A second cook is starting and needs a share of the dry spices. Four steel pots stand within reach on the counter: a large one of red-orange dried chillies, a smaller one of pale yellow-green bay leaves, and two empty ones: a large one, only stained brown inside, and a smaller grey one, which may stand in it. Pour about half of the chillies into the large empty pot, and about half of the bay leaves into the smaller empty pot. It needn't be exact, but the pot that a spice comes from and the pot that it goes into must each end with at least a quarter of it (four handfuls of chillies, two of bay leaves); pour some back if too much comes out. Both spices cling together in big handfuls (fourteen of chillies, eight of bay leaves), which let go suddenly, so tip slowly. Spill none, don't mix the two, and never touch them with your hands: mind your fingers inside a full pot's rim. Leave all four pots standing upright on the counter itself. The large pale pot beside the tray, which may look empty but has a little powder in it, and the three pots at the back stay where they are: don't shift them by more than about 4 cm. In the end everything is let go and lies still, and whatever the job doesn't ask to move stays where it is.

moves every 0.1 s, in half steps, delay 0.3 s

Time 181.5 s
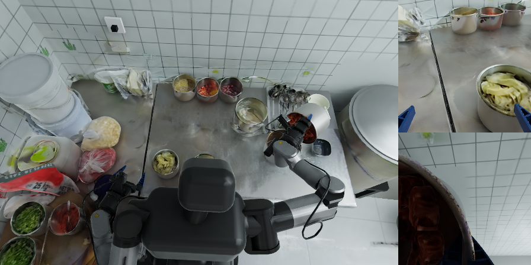C563 R638746401565508575507400505005e614711296 L419778343531529590594502467102e426741222

R485504486506500490496
R477502479510502485496
R469504474512502481496
R466508473512500481496
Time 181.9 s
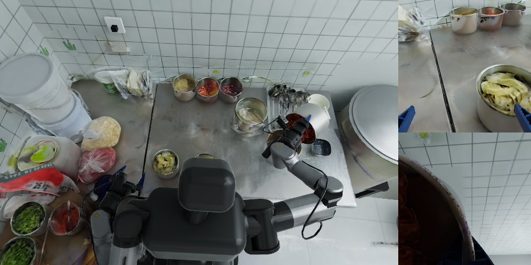C563 R636745400566502575502400501005e613714296 L419778343531529590594502467102e426741222

R505514502494500506496
R549518530476502530496
R556496535478502531496
R548476532488502523496
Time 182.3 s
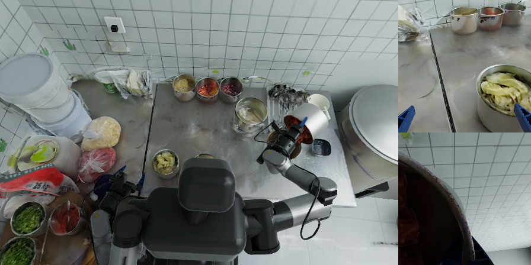C563 R632747397565496576496400498005e613716296 L419778343531529590594502467102e426741222

R544490528483502523496
R543500526482502524496
R544496528483502523496
R544498528483502523496
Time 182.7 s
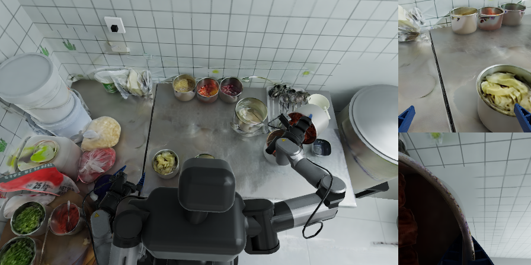C563 R641749404563522574517403514005e614708296 L419778343531529590594502467102e426741222

R536500523488502519496
R530500520493502513496
R512502514498502508496
R499504507
